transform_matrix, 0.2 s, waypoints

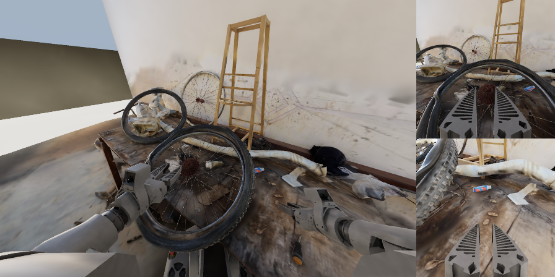R 183 -320 55, 69 4 -73, 4 -100 -1, 37. L 250 175 222, 93 -26 -26, -27 -96 1, 50. Base. Camera -118 26 578, 87 0 -50, 0 -100 0
right matrix: 0.725 0.039 0.688 0.183 0.018 -0.999 0.038 -0.320 0.688 -0.015 -0.725 0.055; gripper: 0.037
left matrix: 0.251 -0.270 0.930 0.250 -0.064 -0.963 -0.262 0.175 0.966 0.006 -0.259 0.222; gripper: 0.050
base: 0.000 0.000 0.000

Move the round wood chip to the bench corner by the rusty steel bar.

right matrix: 0.726 0.037 0.687 0.183 0.016 -0.999 0.037 -0.320 0.688 -0.016 -0.726 0.054; gripper: 0.038
left matrix: 0.252 -0.270 0.930 0.250 -0.065 -0.963 -0.262 0.175 0.966 0.005 -0.260 0.221; gripper: 0.051
